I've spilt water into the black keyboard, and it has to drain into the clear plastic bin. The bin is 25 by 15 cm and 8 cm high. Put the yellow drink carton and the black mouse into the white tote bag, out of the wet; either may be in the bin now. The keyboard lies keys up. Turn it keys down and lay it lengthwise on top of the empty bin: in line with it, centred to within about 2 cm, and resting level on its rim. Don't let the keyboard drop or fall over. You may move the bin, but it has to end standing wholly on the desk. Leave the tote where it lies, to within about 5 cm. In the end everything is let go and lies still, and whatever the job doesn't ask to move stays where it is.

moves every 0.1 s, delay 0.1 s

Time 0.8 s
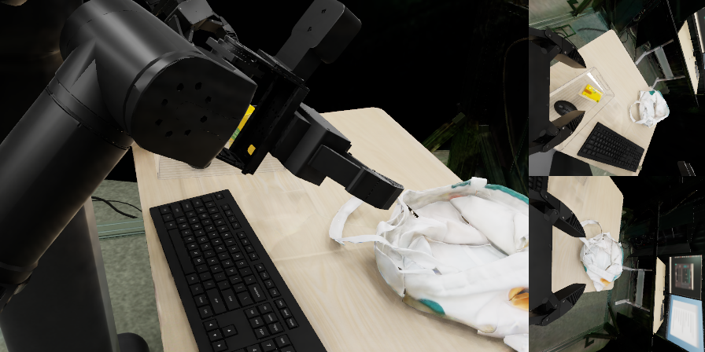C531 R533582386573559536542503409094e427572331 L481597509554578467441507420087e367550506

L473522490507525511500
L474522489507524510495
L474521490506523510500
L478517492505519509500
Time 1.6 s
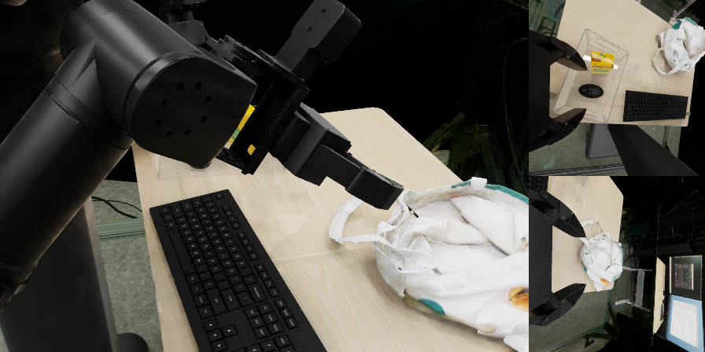C531 R533582386573559536542503409094e427572331 L466609503519590461409501458082e370536521

hold
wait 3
L498514500499504500495
L497528500499508500495
L497540499499508501493
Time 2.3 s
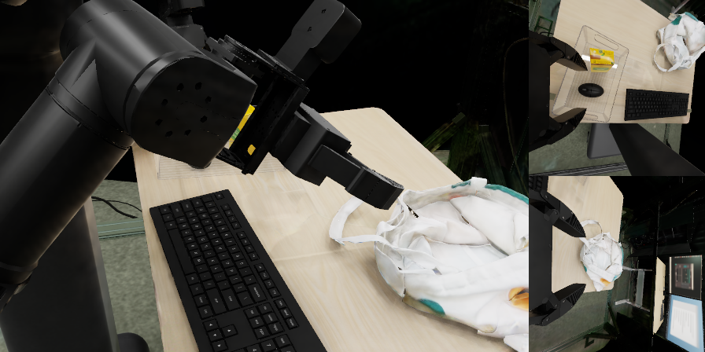C531 R533582386573559536542503409094e427572331 L465614503517590459407501463079e372537522

L498544496499509500495
L500542492499505500500
L503538490
L504530488
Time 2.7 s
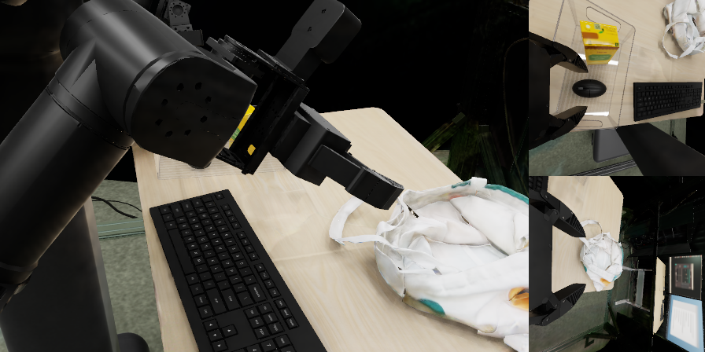C531 R533582386573559536542503409094e427572331 L465631501514589457405500470074e378539525

L505523489
L504512494500500500460
L503503498500500500460
L502500501500500500460
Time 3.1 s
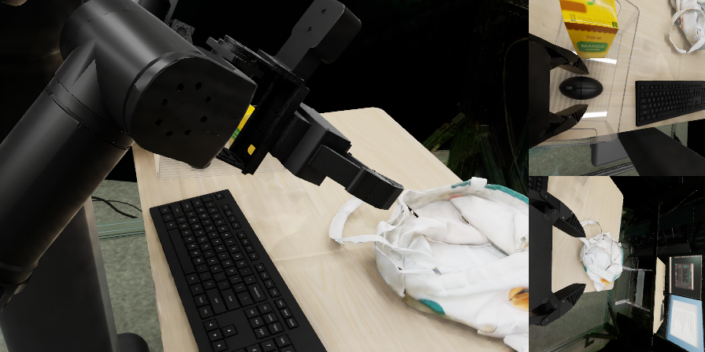C531 R533582386573559536542503409094e427572331 L466636498514589457405500470054e381543524

L501500500500500500460
L501500500500500500460
L500500500500500500460
L500484500498500499490
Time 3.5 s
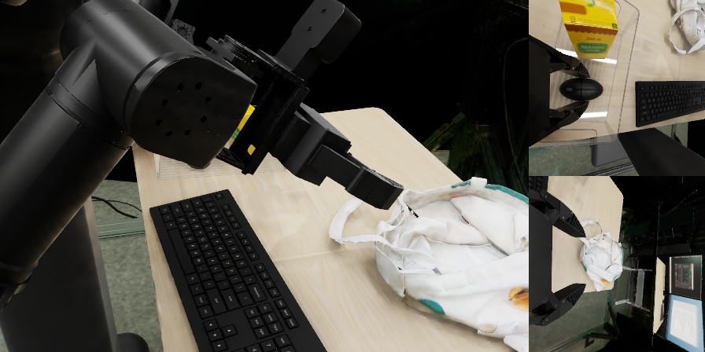C531 R533582386573559536542503409094e427572331 L466636498513589457405500470054e380542524

L500468500497499498490
L501452501496498498490
L499444500494498498490
L500451501495499498490
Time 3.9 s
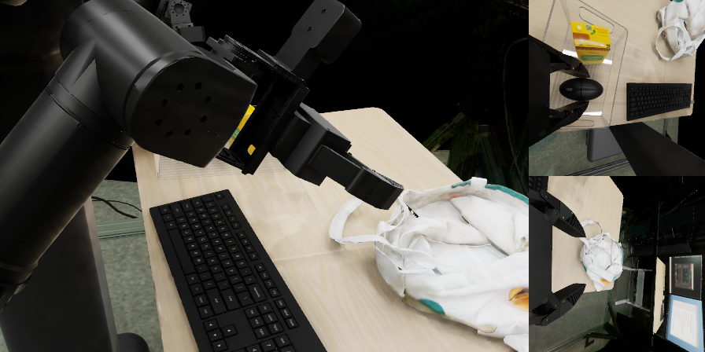C531 R533582386573559536542503409094e427572331 L467619497516585451405500468054e376538524

L500462501497499498490
L500480500
L500493500
hold
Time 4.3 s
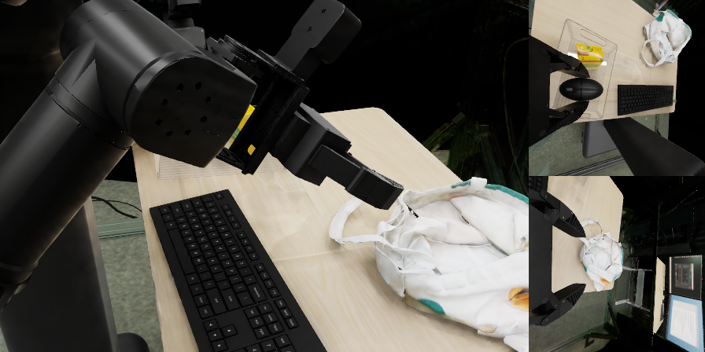C531 R533582386573559536542503409094e427572331 L467609498518584449406501467054e372536523

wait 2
L510492491499497500490
L521485482498495499490
L538482469497494497490
L548483462497492496490
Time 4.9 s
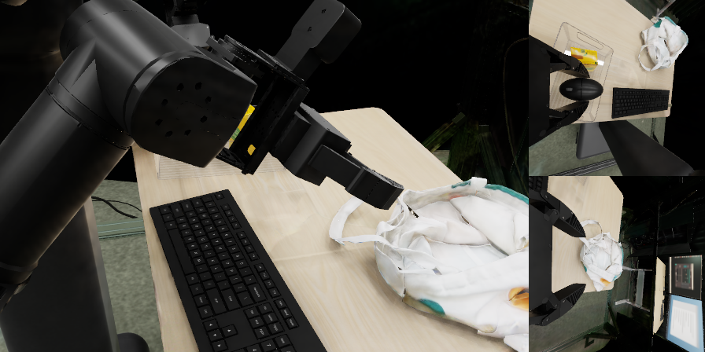C531 R533582386573559536542503409094e427572331 L474606491523582448409500460054e377539524

L552488457497492496490
L553494455496492496490
L554496455496493496490
L554496454496492496490
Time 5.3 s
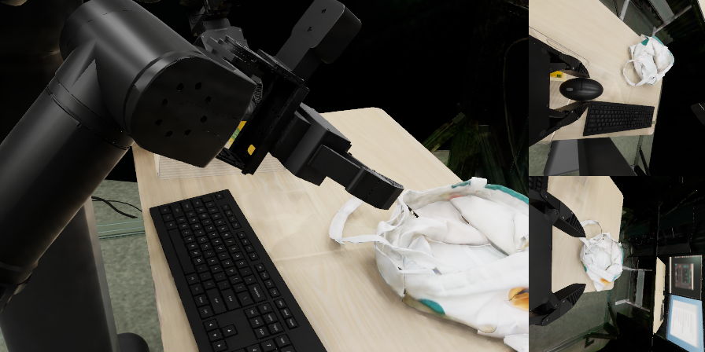C531 R533582386573559536542503409094e427572331 L495604475533579448415501448054e393549524

L556496455497492495490
L555497454496492496490
L554497455496492496490
L554498456496492496490
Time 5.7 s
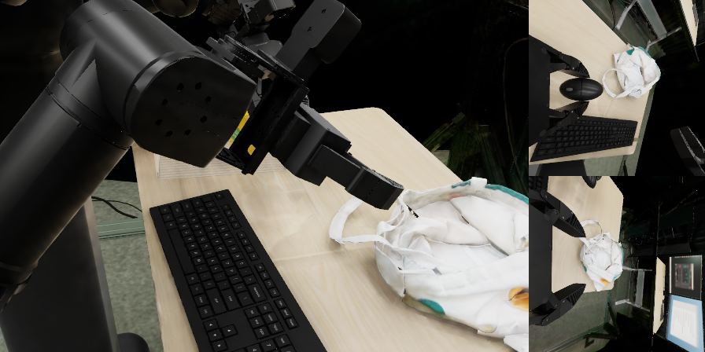C531 R533582386573559536542503409094e427572331 L517603457544574449423502437054e413564512

L553498456496491497490
L553499457497491497490
L553499456497492497490
L552501457497491497490
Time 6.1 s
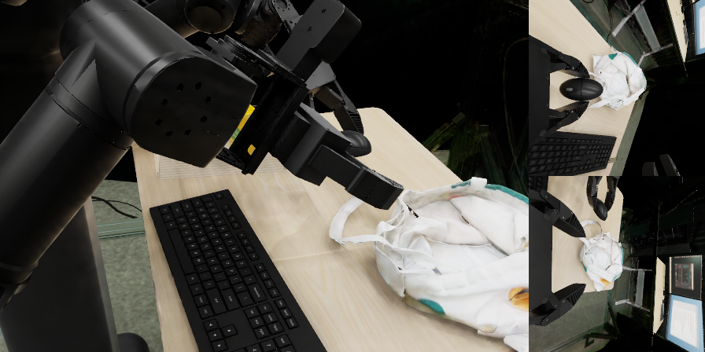C531 R533582386573559536542503409094e427572331 L538603439553570452432502427054e431572494

L552505457497491497490
L551510457496492498490
L547520462497494498490
L543527466498495499490e530488476
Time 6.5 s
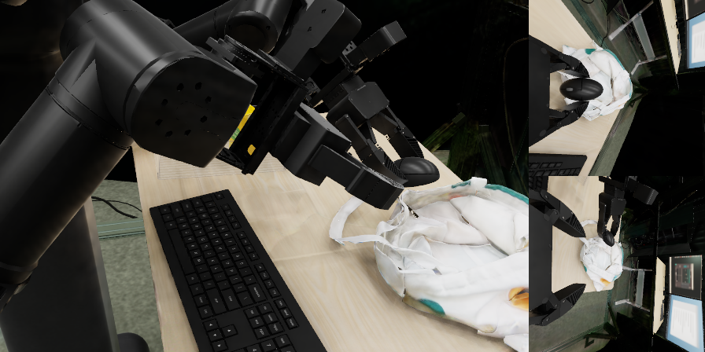C531 R533582386573559536542503409094e427572331 L559607422562564455441500419054e445572477

L536536474500497500490e533483495
L533537480
L525533487
L520527490
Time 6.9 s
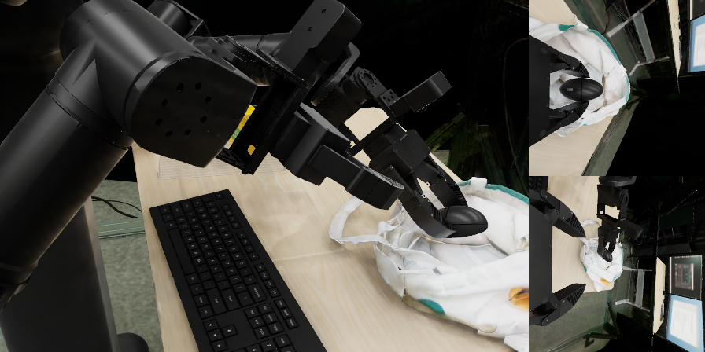C531 R533582386573559536542503409094e427572331 L571621412563564456443499418054e457566473

L516520494
L513516498
L509508500502500499514
L505502504502500499511
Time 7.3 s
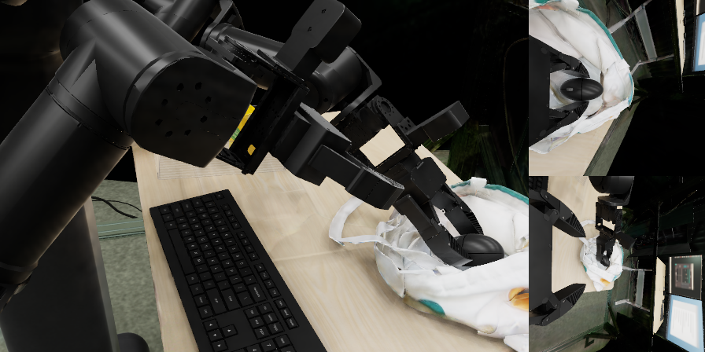C531 R533582386573559536542503409094e427572331 L576628409563564456443499418055e466558473

L502499501501500500509
hold
L501500502
hold
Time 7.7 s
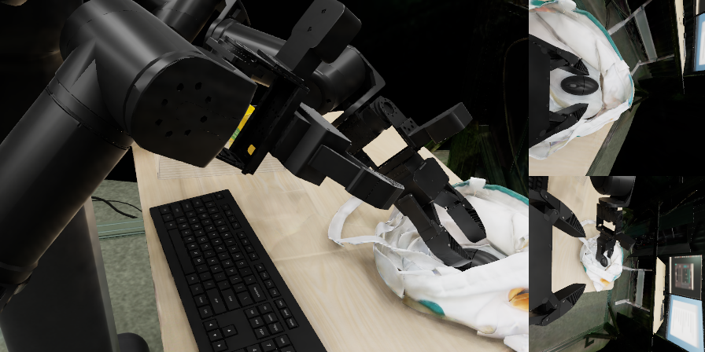C531 R533582386573559536542503409094e427572331 L576628409563565456443500418064e467557475

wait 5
L492488506
L484477512
L474461517
L468452518
